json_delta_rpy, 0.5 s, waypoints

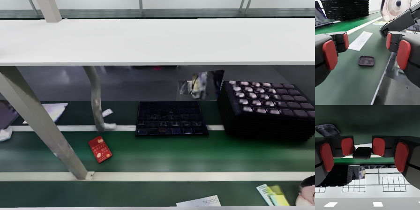R 233 -230 771, 76 0 -65, 1 100 2, 11. L 220 -58 811, 46 -86 -24, -89 -46 -4, 106. Base. Camera 133 0 1529, 74 0 -68, 0 -100 -1

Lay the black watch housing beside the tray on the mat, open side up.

{"right": {"position": {"x": 0.5, "y": 0.0, "z": -4.7}, "rotation": {"roll": 0.0, "pitch": 0.0, "yaw": -0.2}, "grip": 0.02}, "left": {"position": {"x": -0.1, "y": -0.1, "z": 0.0}}}
